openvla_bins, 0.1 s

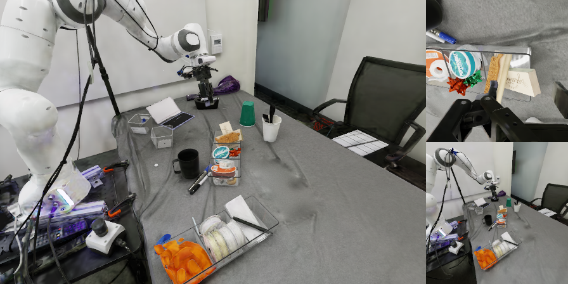R -15 -179 1025, 21 96 19, 26 -24 94, 62. Camera 626, -6 -82 -57

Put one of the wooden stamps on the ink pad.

138 131 120 124 140 130 190
